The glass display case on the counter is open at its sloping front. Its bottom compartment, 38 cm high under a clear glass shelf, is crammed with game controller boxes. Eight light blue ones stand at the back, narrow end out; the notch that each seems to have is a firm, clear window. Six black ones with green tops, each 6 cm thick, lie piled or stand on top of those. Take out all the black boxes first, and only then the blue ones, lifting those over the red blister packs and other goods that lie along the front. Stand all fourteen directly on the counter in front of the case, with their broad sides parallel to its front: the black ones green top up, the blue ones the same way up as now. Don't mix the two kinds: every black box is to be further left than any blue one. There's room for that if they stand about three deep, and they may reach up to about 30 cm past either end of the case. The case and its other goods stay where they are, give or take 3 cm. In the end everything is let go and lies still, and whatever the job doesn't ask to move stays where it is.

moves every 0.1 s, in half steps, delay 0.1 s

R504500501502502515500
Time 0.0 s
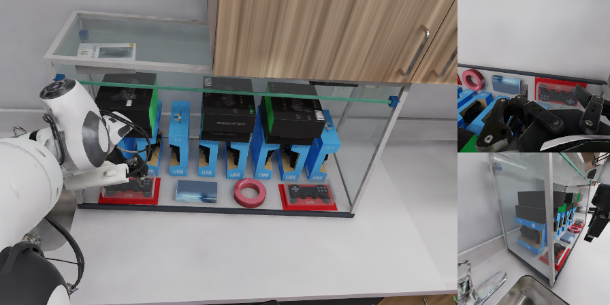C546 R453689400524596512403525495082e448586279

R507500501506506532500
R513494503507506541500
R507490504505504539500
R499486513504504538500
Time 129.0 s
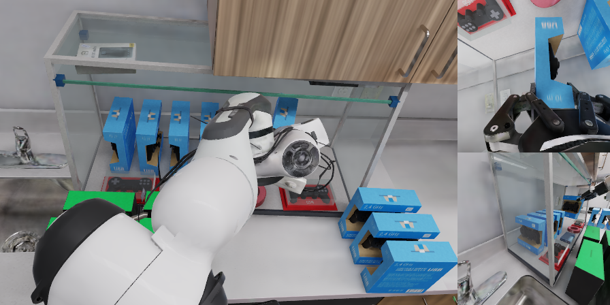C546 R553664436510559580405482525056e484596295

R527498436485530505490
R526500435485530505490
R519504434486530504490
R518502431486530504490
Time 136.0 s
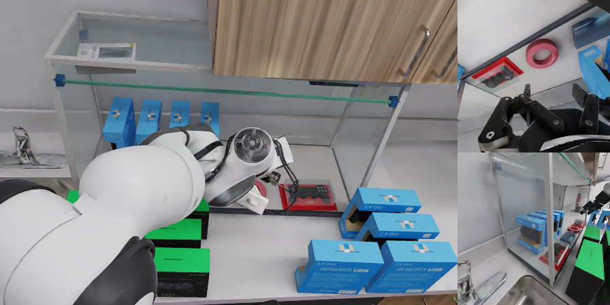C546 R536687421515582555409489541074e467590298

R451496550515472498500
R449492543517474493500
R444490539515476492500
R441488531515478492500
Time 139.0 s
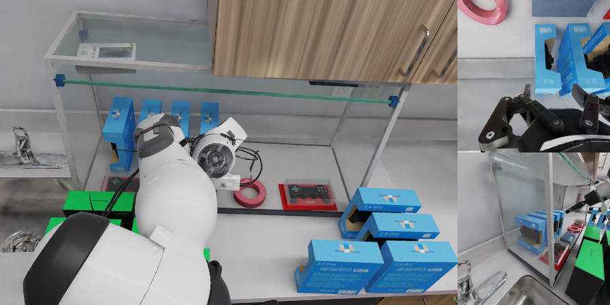C546 R505680441498562579400500497074e487597294

R500536548
R501534547
R504530538
R502524534
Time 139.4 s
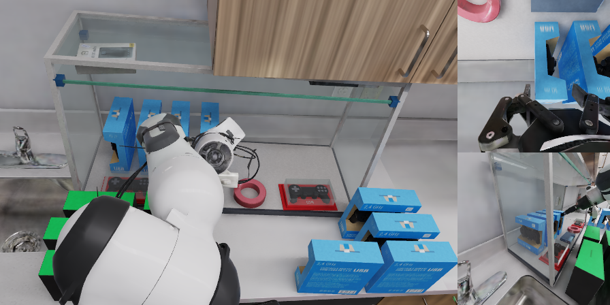C546 R504687449498562578400500497074e489601303

R503516521501500499460
R502508513501500499460
R502504504500500500460
R500502503500500500460
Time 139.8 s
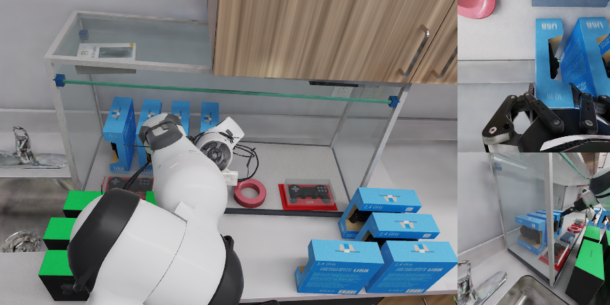C546 R505689453498562579400500497059e491603307

R514486502503502500460
R528470498504502501460
R542452497509504502460
R541448496509504502490
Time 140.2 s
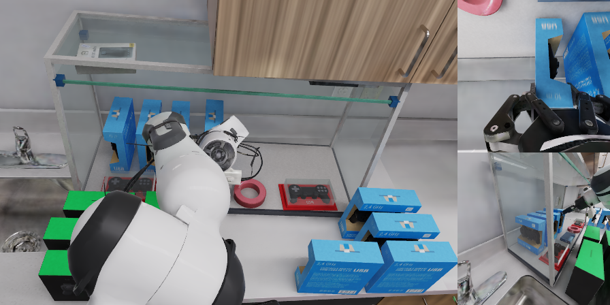C546 R509685452499560580400499499056e491603305

R521468500506502500490
R501490501
R495500503
hold
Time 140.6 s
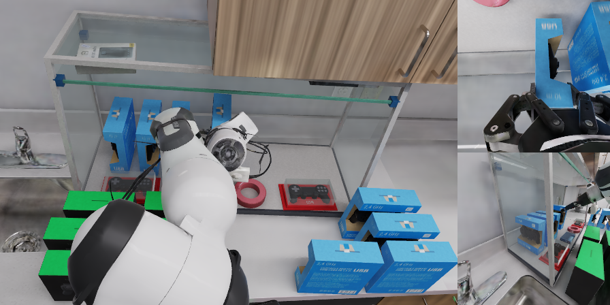C546 R512680452499558582400499500056e493603302

R502496504
R500498503
hold
hold
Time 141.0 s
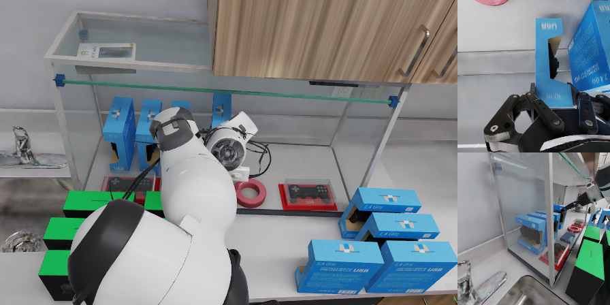C546 R512680452500558582400499500056e492602302

hold
R521480497503504503490
R539460495506508502490
R553452488503510503490
R549460484499510504490
R550468480496512504490
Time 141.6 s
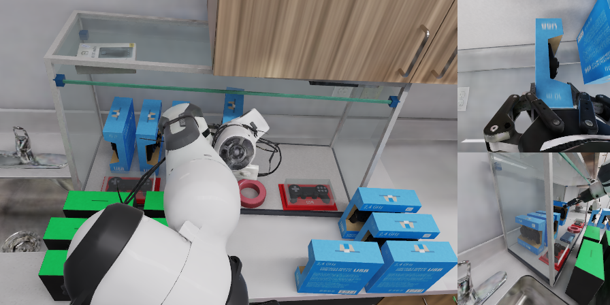C546 R521673451504555583400497507056e491601299

R555476477493514505490
R558488468490518505490
R555488468489520506490
R550490464489522506490
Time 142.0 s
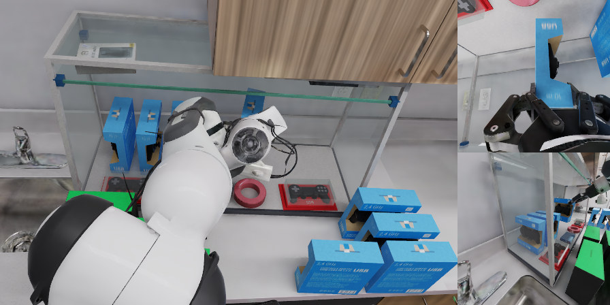C546 R533668445512560579402495519056e483596299

R550492461486522507490
R550492456486524507490
R545490455486526507490
R545490452488528505490
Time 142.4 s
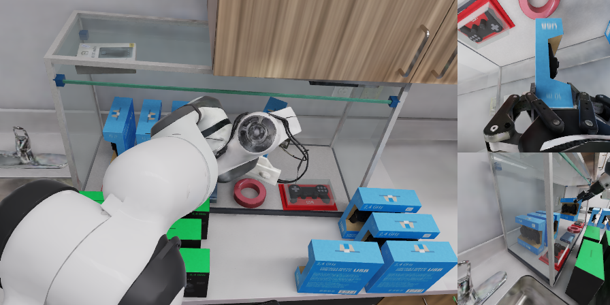C546 R544666437522567571407492536056e472592300

R544492448488530505490
R538492448489530504490
R534494447489530501490
R529498449490530499490
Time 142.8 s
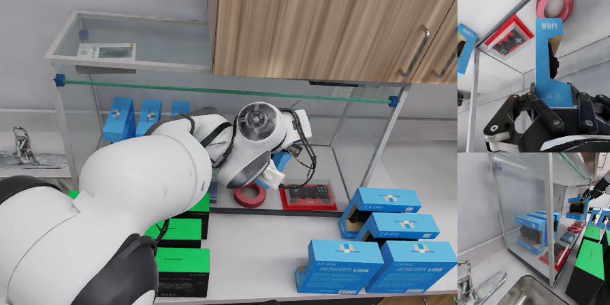C546 R553664427534573559417493556056e466590299

R529498449493532499490
R529500449494532498490
R527500449493532496490
R524504446494532495490
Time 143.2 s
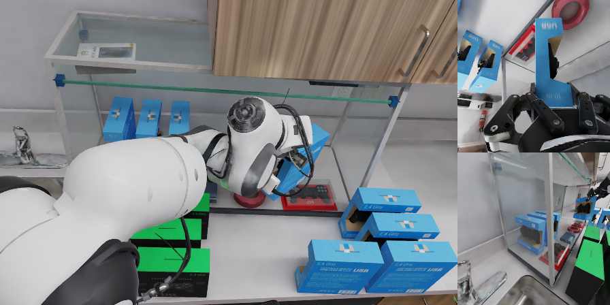C546 R559664417546575547432496573056e462589297

R524504446497532495490
R522510445499532492490
R519512445498532490490
R518518444498532490490
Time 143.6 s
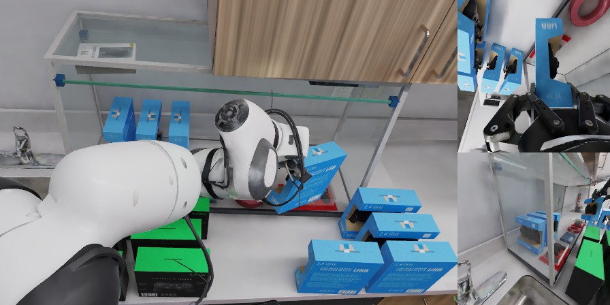C546 R563666406559574533451500587056e459588296

R516522445499532492490
R518530446501532490490
R518538446501532490490
R518542449502528489490
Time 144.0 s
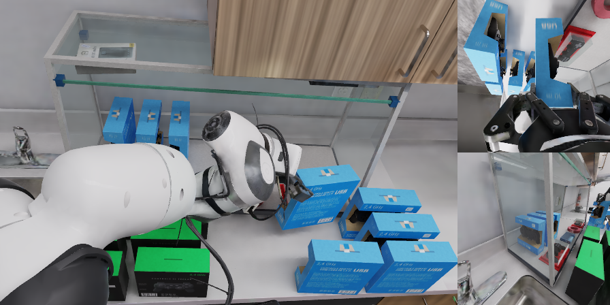C546 R566672395569570519472502596056e457588296

R518546455502526489490
R522550460502524491490
R521550468502520491490
R514528481501510493490
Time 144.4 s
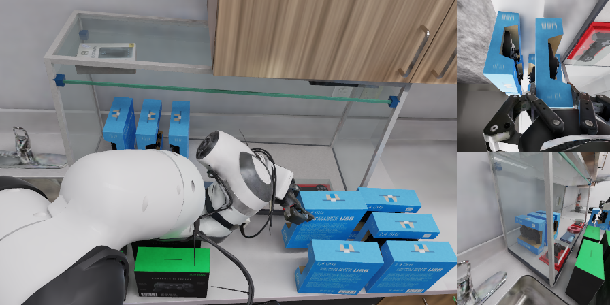C546 R570682386575565507490501600056e461589296

R515524486500506494490
R515524489501506496490
R516532488501508496490
R515522492
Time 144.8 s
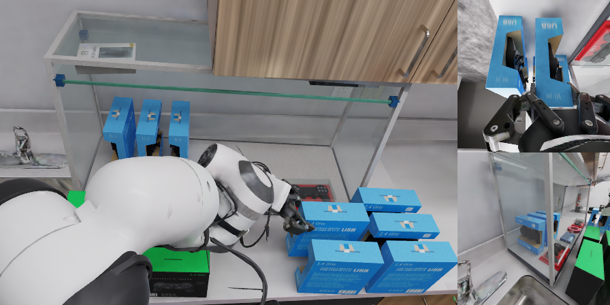C546 R572688384578563504495500600056e466590296

R510512495
R503512497
R501516496
R503514497
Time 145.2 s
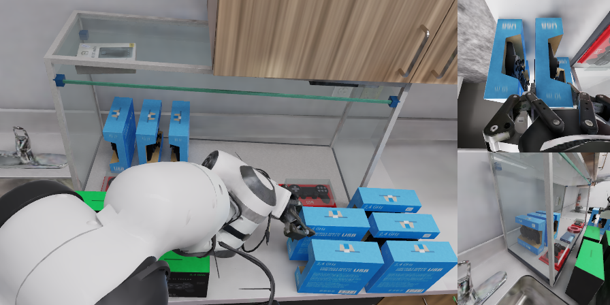C546 R573692383578562503497500600056e471591296

R505510497
R505512497
R504506496
R503504497499502499518e496500507
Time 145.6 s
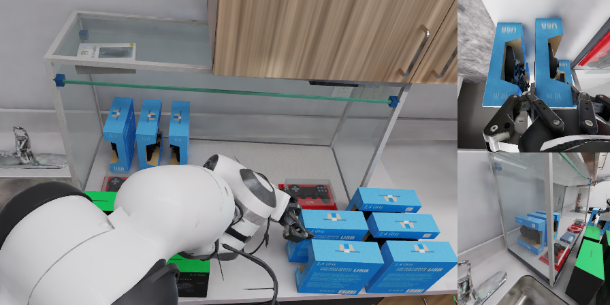C546 R574695383578562503497500600056e473592297

R501504496499502499518
R501502496500502500518
R501500493499502501512
R501500493
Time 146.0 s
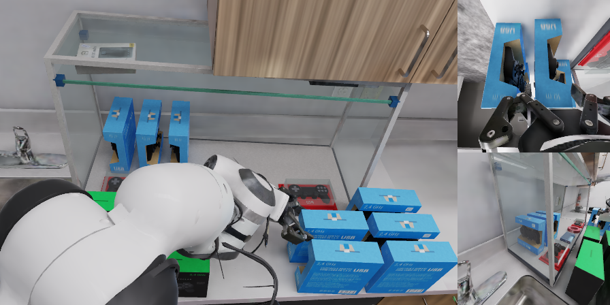C546 R574695383579562503497500600073e473592298

R500500494
R500500494
R500502494
hold
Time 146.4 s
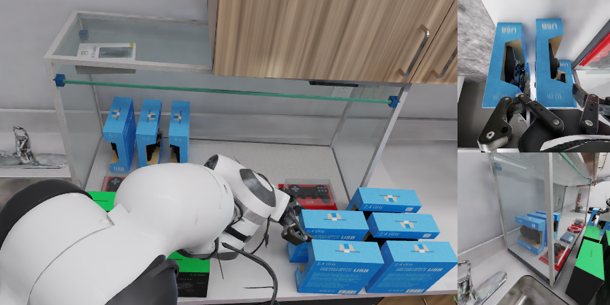C546 R574695383578562502497500600074e472592298

hold
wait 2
R479482500
R456466498
R435464504501492499500
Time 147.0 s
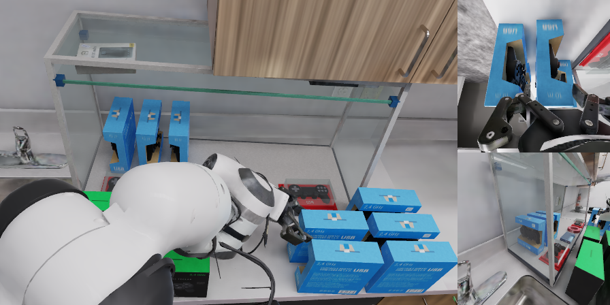C546 R572693383578562502498500600074e470591297

R433478510500486500500
R442496526500480500500
R449498540500476500500
R452504551501470501500
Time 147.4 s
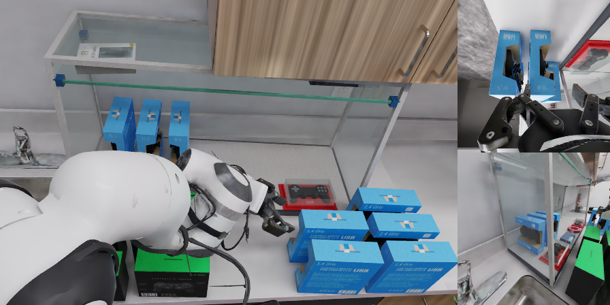C546 R558689387578562511486501599074e457588296

R459506552501468501500
R464508559501466501500
R467510562501466501500
R467512564501466501500
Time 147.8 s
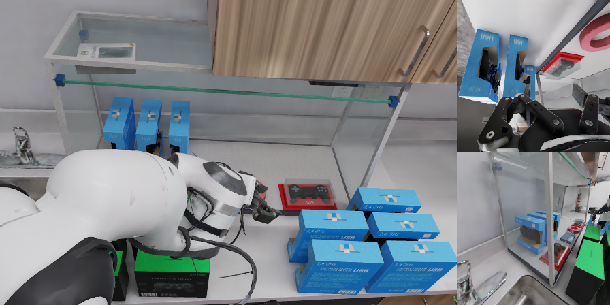C546 R549690399573562529463500593074e458588297

R467510562503464503500
R463510563502462504500
R465510560502462504500
R462508558502462504500
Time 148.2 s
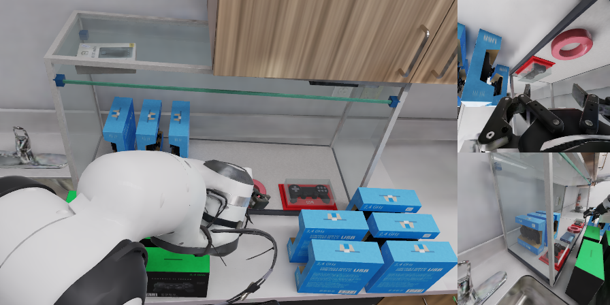C546 R541692411561564547439499580074e465590298

R458508556502462504500
R454504552503460503500
R451504550503460503500
R446502543502462504500
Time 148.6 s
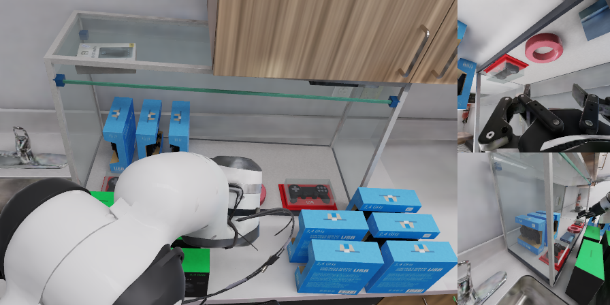C546 R531693423544564563419497559074e475593300

R444498539500462503500
R438494531501464501500
R438492525504468501500
R436488518506470500500
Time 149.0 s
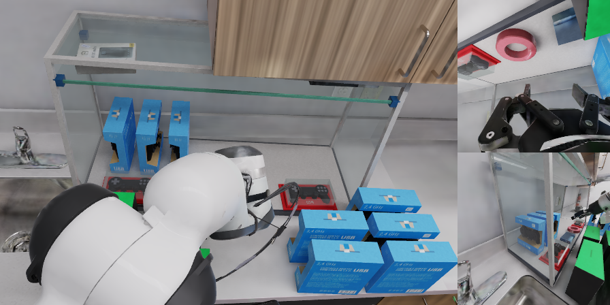C546 R518692430524564573406496535074e483597300

R434486517506472500500
R436482512506476500500
R435482510507478498500
R434480511508480497500
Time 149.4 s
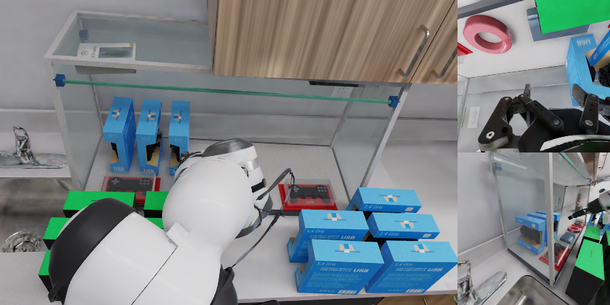C546 R504689434510561579401496516074e489599297

R438482509508482497500
R465490506504490498500
R471492506504492498500e522512487
R466490508505490497500e525514487
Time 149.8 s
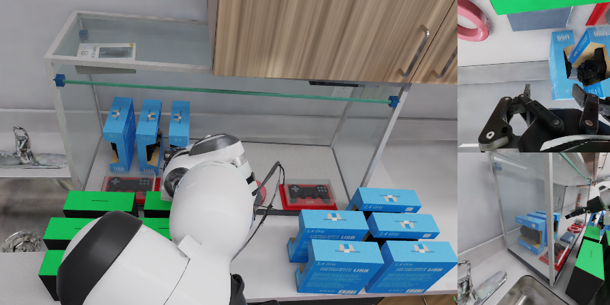C546 R494685436503557582400497505074e492600294

R460490510506492500500
R480496504
R483492507504496498500
R483494507e514508496
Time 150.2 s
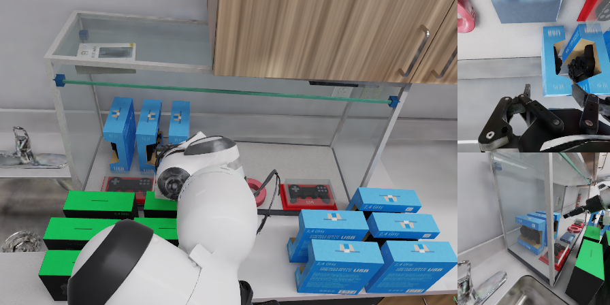C546 R487683437499555584400498500074e495602293

R482496508503496500500
R488500505
R488496505503498500500
R486496507503498500500
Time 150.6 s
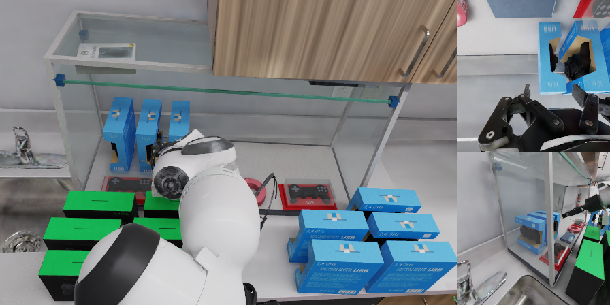C546 R484682439498553585400499498074e496603293

R488498505503498500500
R490498505501498499500
R492498503
R496502502e508506499
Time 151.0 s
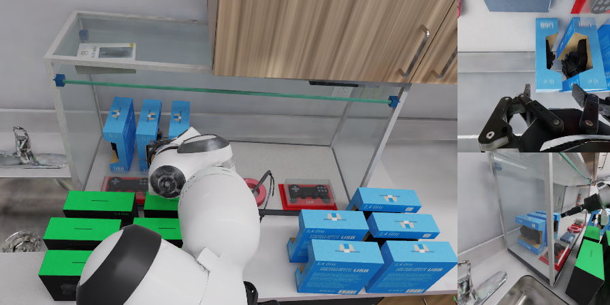C546 R482680440497552585400500497074e497603293

R500504500e510508498
R501504499
hold
hold
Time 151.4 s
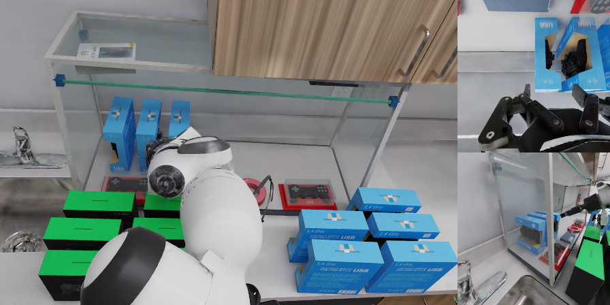C546 R482681440497552585400500497074e498604293

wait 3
R500512518
R501524538
R498532554
R497530551
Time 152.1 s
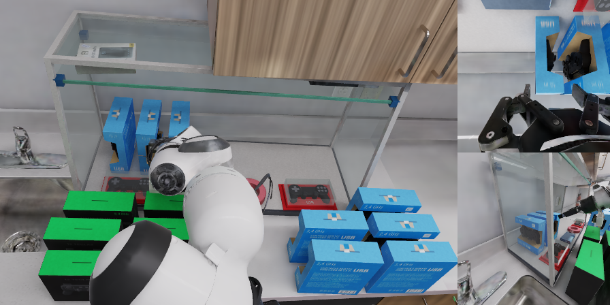C546 R482684444497552585400500497074e499606297

R501524541
R501520535
R500512521500498500460
R501506511500498500460
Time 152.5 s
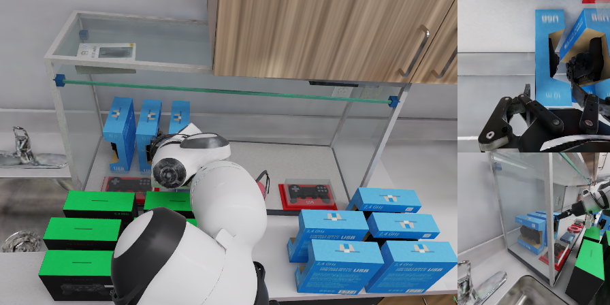C546 R481688452497552586400500496073e502611304

R503502503500500500460
R501502501500500500460
R511482499503502500460
R523462499504504498460
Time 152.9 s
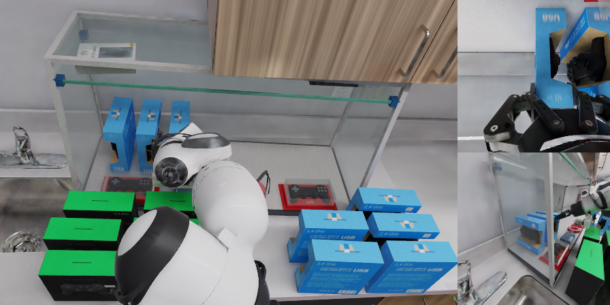C546 R482688453497551586400500496056e502611305

R535440496508508497460
R534434492507508495490e487476467
R518460495504506498490
R505490497
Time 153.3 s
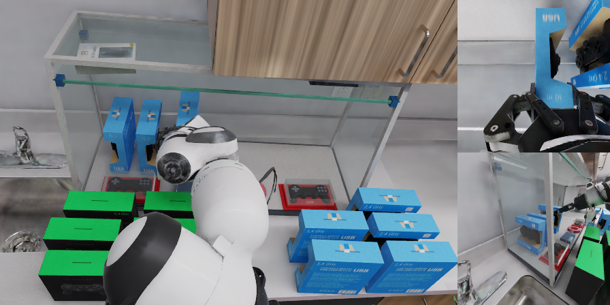C546 R488678452502548588400502501056e501609301

R496504502
R499498504
R503496503
R503496503
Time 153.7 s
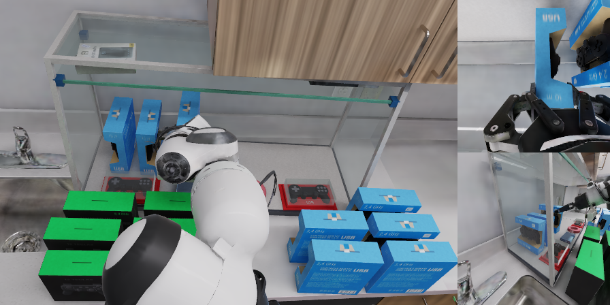C546 R488678452502548588400502501056e501608300

hold
hold
hold
R517476496503504497490
R534452492505510497490
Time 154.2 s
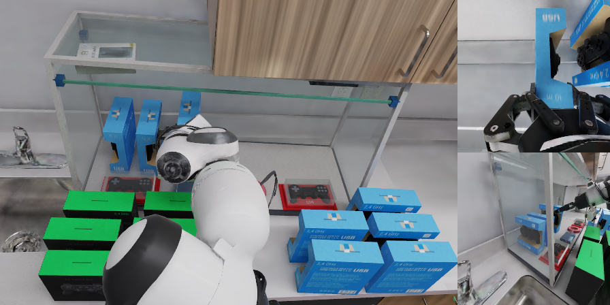C546 R488677452502547588400502502056e500608299

R550442486507516495490
R547450483504516496490
R553464485504520496490
R559466488504524496490
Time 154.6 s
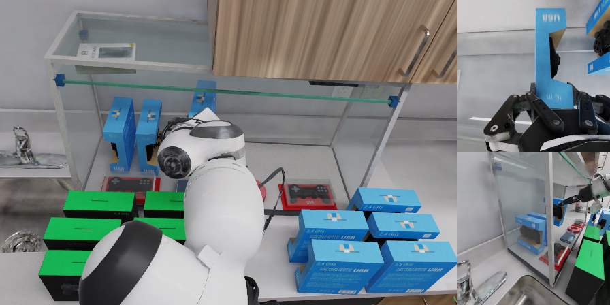C546 R498666450513543589401505512056e496603294

R564476488505528497490
R563482486503530497490e476482484
R566490486501532499490
R567496485501534499490
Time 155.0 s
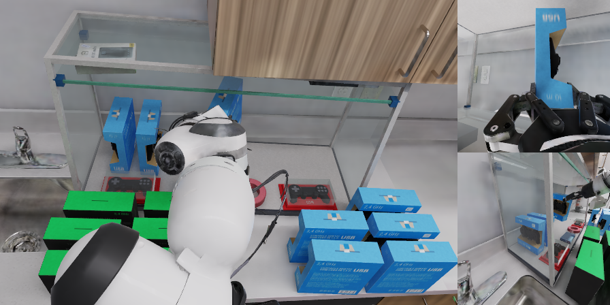C546 R512661448532540586406506532056e491599291

R568500483500536497490
R568502480500538497490
R565506475499538499490
R564506473499538499490
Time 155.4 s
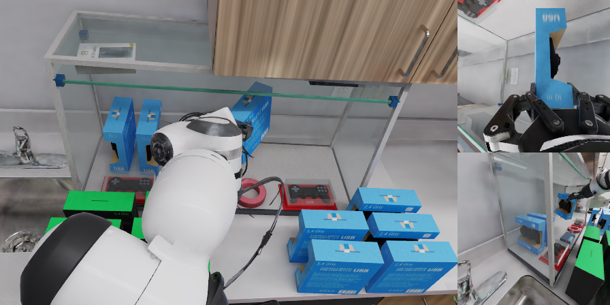C546 R527661444554539574418507556056e485596292

R563510468497540500490
R560508465497540497490
R556508458497538497490
R554506454497538500490
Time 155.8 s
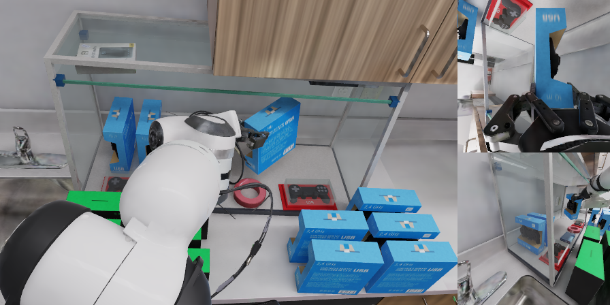C546 R540663437573540555437508577056e480594295

R552506450497538500490
R548504449497536500490
R545504446497534500490
R545504443499534501490
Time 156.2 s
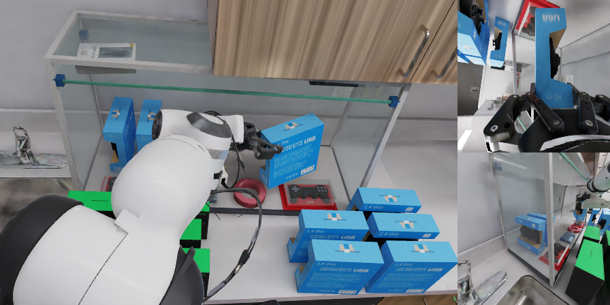C546 R551664426584542533460509591056e478593296

R542510444499532501490e491498510
R541512445499530501490e495500512
R541518445501528501490
R541524448503528503490
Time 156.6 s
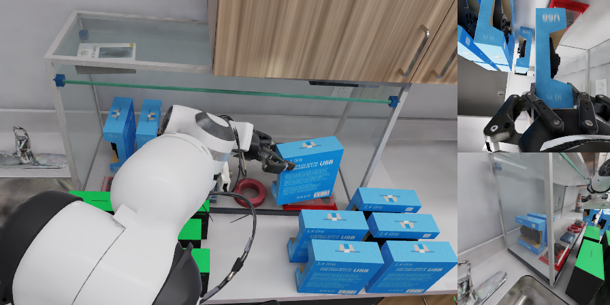C546 R559667414589544513481509598056e478594298

R536540460503522505490
R535548467503516505490
R529554480506510505490
R525554487507506504490
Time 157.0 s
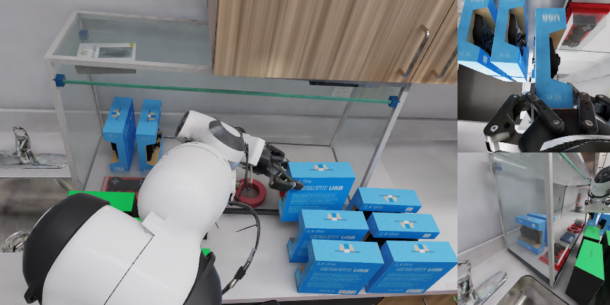C546 R566677406587549501495506600056e484596298

R514534496506502502490
R514526496506500500490
R513524498e505504507
R514534496503500500490e509508508
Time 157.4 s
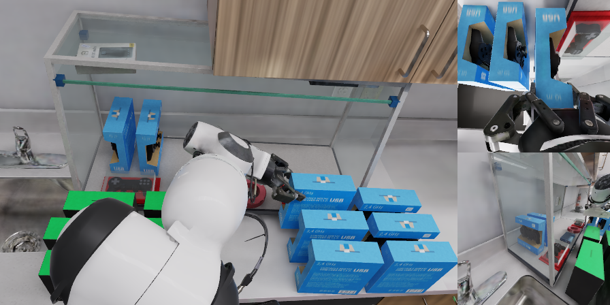C546 R569685405586552502497502600056e489599298

R513524498
R508512499
R506512500
R503514500
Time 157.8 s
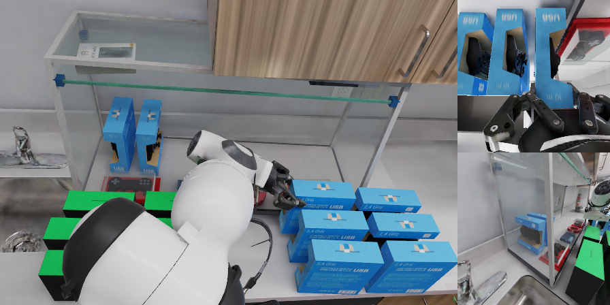C546 R571691404585553502497501600056e491601299

R504512498503502497490
R504510498
R504510498
R504504498
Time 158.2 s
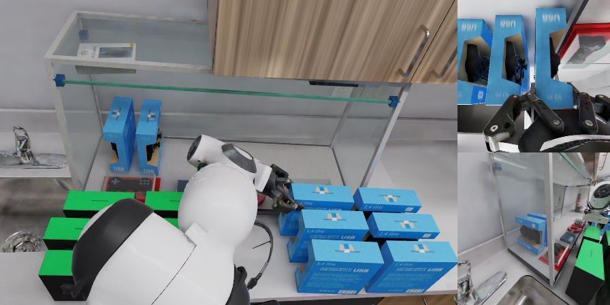C546 R571694404585553502497500600056e493602300

R504502498500500497518
R504502498501500499518
R501502499501500499518
R501500499500500500512
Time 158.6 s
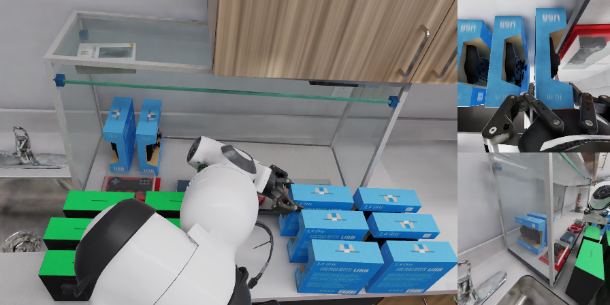C546 R571695404585552502497500600066e493603300

hold
hold
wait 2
R479488497
R454474497
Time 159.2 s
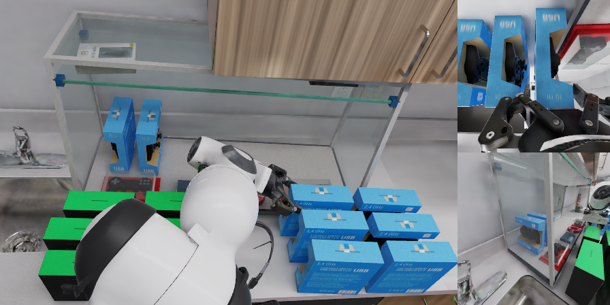C546 R571695404585552502497500600074e492602300

R435464501497498503500
R435470504496498507500
R441482515495494512500
R443490522495490512500
